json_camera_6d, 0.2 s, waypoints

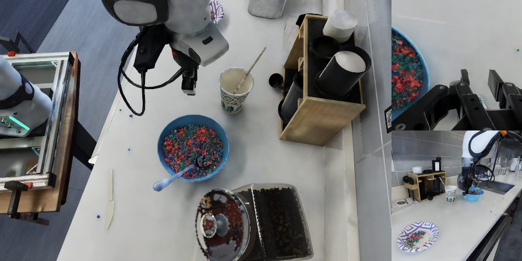R -10 -113 675, 3 44 90, 9 -89 44, 31. Camera 651, -1 -45 -90
{"arm": {"position": [-0.010, -0.113, 0.675], "rotation": [-0.995, -0.067, 0.069, 0.091, -0.893, 0.440], "gripper": 0.031}}

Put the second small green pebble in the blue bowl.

{"arm": {"position": [-0.018, -0.148, 0.692], "rotation": [-0.994, -0.089, 0.061, 0.107, -0.890, 0.444], "gripper": 0.030}}
